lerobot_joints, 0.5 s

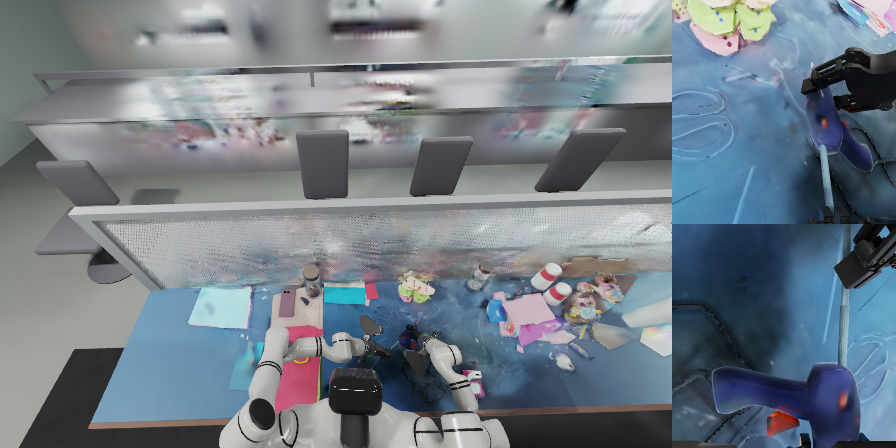R joints 5 107 -97 -98 -152 -63 66, 397 -256 93, 53 13 -84, 65 56 50, 41. L joints -61 -113 147 74 132 39 -225, 310 -142 98, 20 -55 -81, -71 -65 27, 5. Camera -64 28 1316, 66 4 -75, 5 -100 -2
{"right_j1.pos": 5.3, "right_j2.pos": 106.9, "right_j3.pos": -97.4, "right_j4.pos": -97.8, "right_j5.pos": -151.8, "right_j6.pos": -63.5, "right_j7.pos": 65.5, "right_grip.pos": 62, "left_j1.pos": -60.9, "left_j2.pos": -113.0, "left_j3.pos": 146.9, "left_j4.pos": 74.3, "left_j5.pos": 132.3, "left_j6.pos": 39.0, "left_j7.pos": -224.6, "left_grip.pos": 8}

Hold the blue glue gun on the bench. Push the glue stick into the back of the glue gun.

{"right_j1.pos": 5.4, "right_j2.pos": 107.0, "right_j3.pos": -97.5, "right_j4.pos": -97.8, "right_j5.pos": -151.8, "right_j6.pos": -63.6, "right_j7.pos": 65.5, "right_grip.pos": 0, "left_j1.pos": -63.6, "left_j2.pos": -114.5, "left_j3.pos": 145.9, "left_j4.pos": 69.6, "left_j5.pos": 128.8, "left_j6.pos": 37.6, "left_j7.pos": -221.8, "left_grip.pos": 0}
